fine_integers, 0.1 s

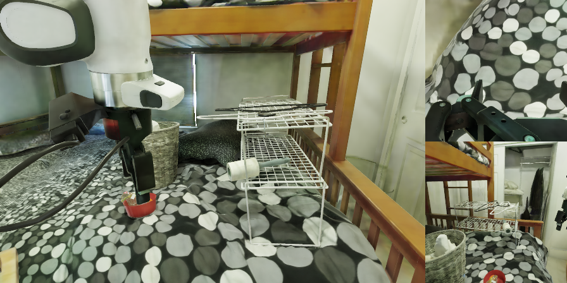R 349 -114 290, 5 15 -99, 11 98 15, 89. Camera 218 -503 505, 60 74 -30, 78 -63 0
34924,-11436,29029,1813,30904,2302,8860

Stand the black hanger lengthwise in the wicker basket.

36601,-9577,30359,1479,30613,1879,8860
